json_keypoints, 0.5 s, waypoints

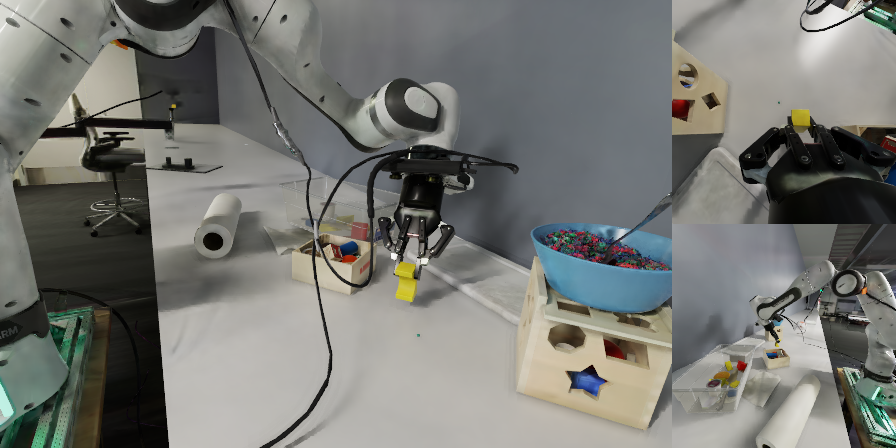R 597 -141 78, -38 -36 -85, -62 78 -5, 30. Camera 213 -620 362, 43 85 -32, 90 -44 4
{"arm": {"points": [642.9, -97.5, 179.9, 612.6, -160.5, 79.2, 581.3, -121.3, 76.6]}}

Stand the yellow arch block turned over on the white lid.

{"arm": {"points": [667.9, -98.5, 195.6, 687.3, -116.5, 78.2, 678.4, -98.6, 75.7]}}
